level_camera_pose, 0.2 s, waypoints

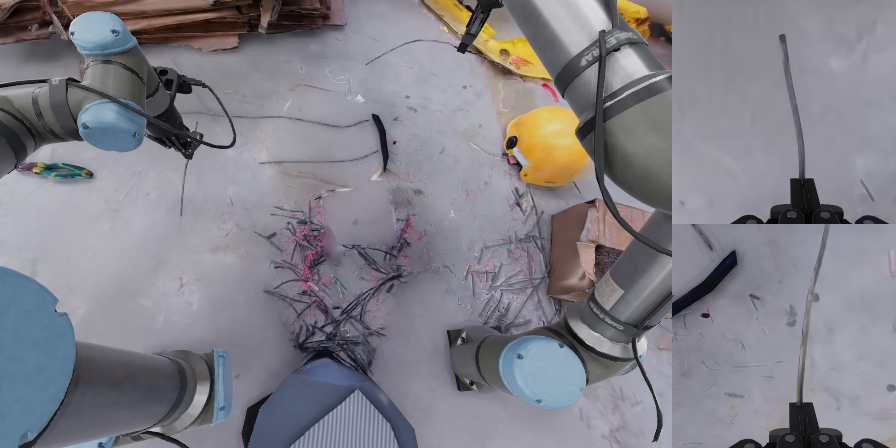R 350 507 647, 0 100 0, 44 0 90, 3. L -328 634 394, 0 100 0, 99 0 -14, 3. Camera 758, 6 94 32, 100 -6 0
R587627412500600500544500590003 L418659348500600500599500486003

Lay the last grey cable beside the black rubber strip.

R587627412500600500543500590000 L418658348500600500599500486000
